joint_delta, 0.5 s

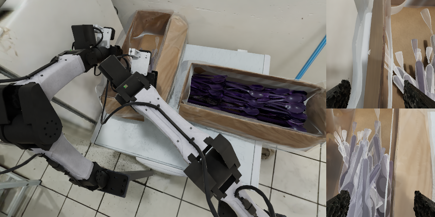R joints 56 139 132 -48 32 46, 403 172 212, 71 11 -70, 4 -99 -11, 66. L joints 11 112 78 -12 8 9, 518 348 168, 69 -1 -72, -2 -100 -1, 55. Camera 112 -32 745, 30 19 -94, 22 -97 -12

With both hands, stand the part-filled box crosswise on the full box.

R508549501480567524499 L497509513506512498499
